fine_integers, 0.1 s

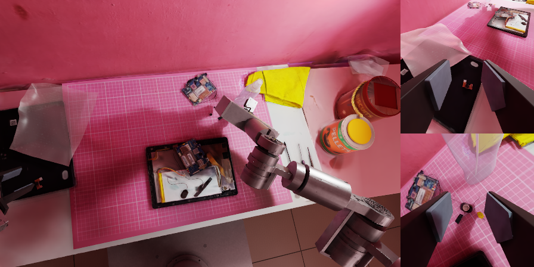R 525 -191 44, 52 -13 -85, -57 -79 -23, 41. L 413 362 89, 37 -68 -63, -88 -48 0, 39. Camera 317 78 743, 21 -21 -95, -18 -97 17
52522,-19074,4445,-27929,9985,-8518,4147,41313,36154,8919,21530,-12714,10213,3925

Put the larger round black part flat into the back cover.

53344,-16661,4295,-28930,6194,-9401,4144,41313,36154,8917,21529,-12716,10215,3906
